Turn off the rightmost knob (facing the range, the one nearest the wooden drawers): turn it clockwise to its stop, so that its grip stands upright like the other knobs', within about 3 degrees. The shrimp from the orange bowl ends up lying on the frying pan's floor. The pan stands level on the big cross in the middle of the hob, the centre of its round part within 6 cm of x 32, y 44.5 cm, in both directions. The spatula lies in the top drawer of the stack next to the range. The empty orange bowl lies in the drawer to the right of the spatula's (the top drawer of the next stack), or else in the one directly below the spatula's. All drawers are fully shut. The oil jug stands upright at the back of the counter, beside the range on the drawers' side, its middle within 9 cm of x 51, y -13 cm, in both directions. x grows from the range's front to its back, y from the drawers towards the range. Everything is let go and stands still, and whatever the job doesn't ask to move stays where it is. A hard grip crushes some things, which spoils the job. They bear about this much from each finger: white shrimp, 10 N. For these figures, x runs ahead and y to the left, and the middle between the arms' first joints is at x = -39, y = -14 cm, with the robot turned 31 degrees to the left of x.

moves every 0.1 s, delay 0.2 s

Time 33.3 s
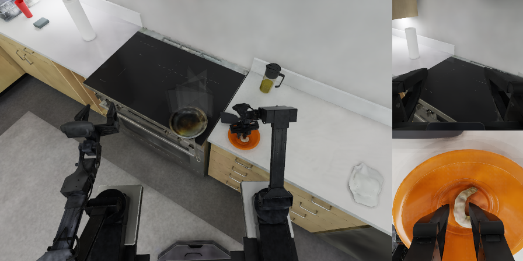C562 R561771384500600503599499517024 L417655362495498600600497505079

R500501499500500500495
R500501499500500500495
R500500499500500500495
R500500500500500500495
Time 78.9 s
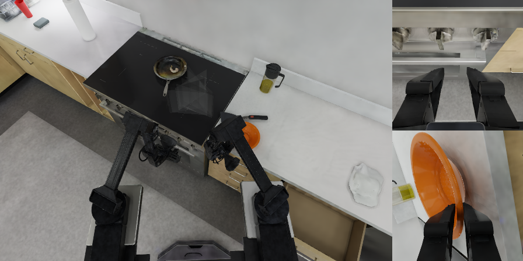C562 R552766375564556552455583466009 L470783374537569562586500449031

R500484501
R502467500
R506455498
R521458494499502500492
R534466490499504499492
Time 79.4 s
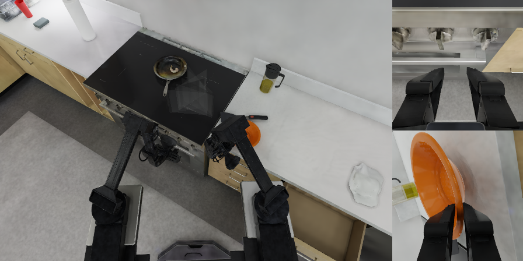C562 R552758376564557552455582466009 L470783374537569562586500449031

R555480484497509499492
R567489481495512499492
R576493479496516500492
R577494477497518500492
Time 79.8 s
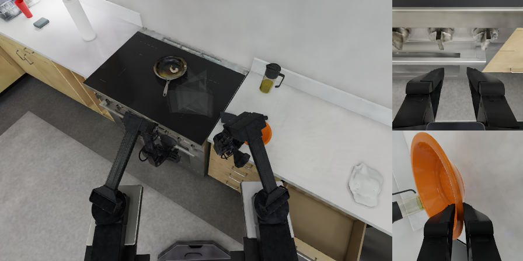C562 R568750371569557544452582468009 L470783374537569562586500449031

R576495476499520501492
R574495477500521502492
R574495473501522503492
R573495470502522502492
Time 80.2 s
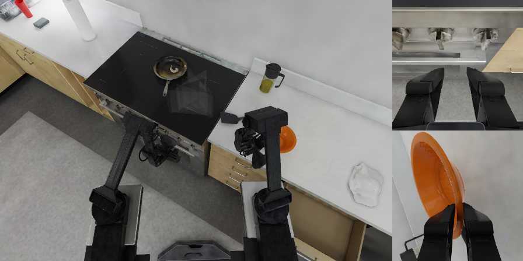C562 R596748364577559525445581479009 L470783374537569562586500449031

R569496463502521502492
R566497458502521502492
R560499451502520503492
R555499445502520504492
